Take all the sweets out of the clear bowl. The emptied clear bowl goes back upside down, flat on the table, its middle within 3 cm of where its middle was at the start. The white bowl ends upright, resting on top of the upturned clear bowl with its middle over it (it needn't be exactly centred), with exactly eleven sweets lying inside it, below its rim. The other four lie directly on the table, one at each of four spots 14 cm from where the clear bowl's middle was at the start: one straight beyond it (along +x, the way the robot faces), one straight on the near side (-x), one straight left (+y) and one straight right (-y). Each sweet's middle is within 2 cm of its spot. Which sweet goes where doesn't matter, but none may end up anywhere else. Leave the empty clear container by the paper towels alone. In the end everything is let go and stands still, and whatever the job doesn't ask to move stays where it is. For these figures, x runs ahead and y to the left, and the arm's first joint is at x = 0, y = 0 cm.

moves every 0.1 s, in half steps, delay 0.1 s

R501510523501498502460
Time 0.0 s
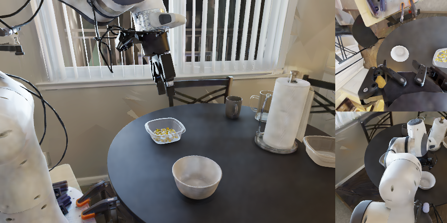C523 R497558396520596478473527593089e389472339

R502520543503494503460
R504540588505488506460
R505556627508484509460
R506566654507482512465
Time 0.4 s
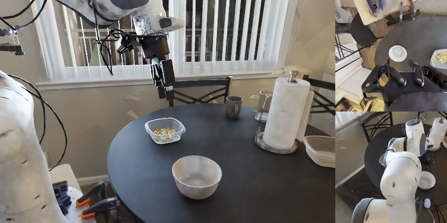C523 R496562401520596480469526592063e393471341

R509572670509482514475
R513574677509484516484
R514576682510484518493
R515576683510484518500
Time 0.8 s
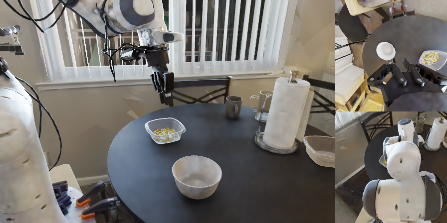C523 R496572423517597485458521588033e407468350

R515576683510482518500
R515576683510482515500
R518574683509482514500
R520574682509482514500
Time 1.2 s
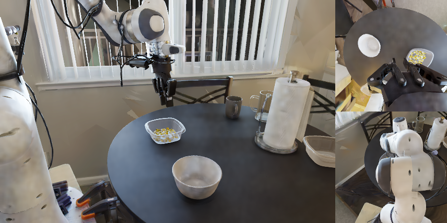C523 R496583447511599491447513584033e426469363

R520576682509482514500
R521576681509482514500
R521574678507482512500
R520566658506486510500
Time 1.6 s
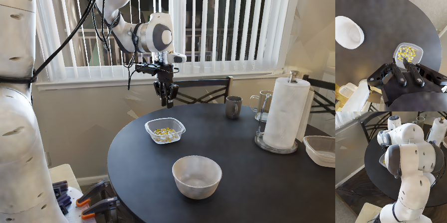C523 R497594470505600496438506578033e443477376

R519556638506486508500
R518542608504490507500
R518528587502490506500
R516512557501492504500
